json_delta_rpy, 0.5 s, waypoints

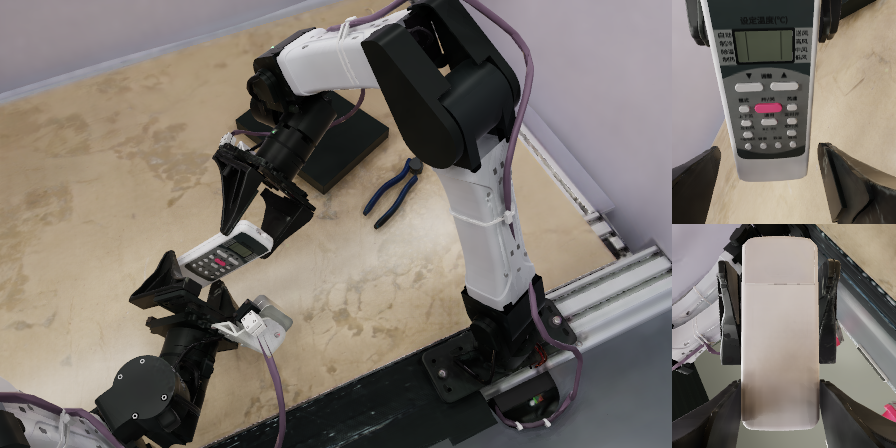R 217 -53 157, -46 83 -32, -34 -50 -80, 54. L 213 19 116, 84 -54 -5, -36 -49 -80, 77. Camera -133 -23 731, 48 -20 -86, -41 -91 -1

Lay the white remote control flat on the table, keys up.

{"right": {"position": {"x": 0.1, "y": 0.1, "z": 0.2}, "rotation": {"roll": 0.1, "pitch": 0.0, "yaw": 0.0}, "grip": 0.13}, "left": {"position": {"x": 1.0, "y": -1.2, "z": 4.0}, "rotation": {"roll": -0.6, "pitch": -0.7, "yaw": 0.0}, "grip": 0.83}}
